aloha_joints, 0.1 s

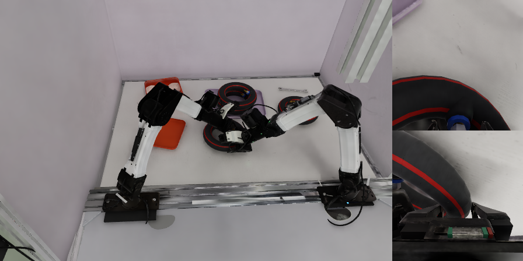R joints 56 111 59 4 -10 -44, 243 10 31, 22 64 -74, -92 -11 -37, 43. L joints -42 123 76 2 35 -1, 324 -23 53, 4 -81 -59, -84 -34 41, 31. Camera -560 187 939, 71 -3 -71, -4 -100 0
[-0.731, 2.145, 1.326, 0.036, 0.611, -0.014, 0.35, 0.973, 1.940, 1.038, 0.075, -0.170, -0.768, 0.48]

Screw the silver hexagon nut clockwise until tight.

[-0.721, 2.136, 1.303, 0.036, 0.631, -0.739, 0.35, 0.972, 1.945, 1.041, 0.054, -0.174, -0.763, 0.36]
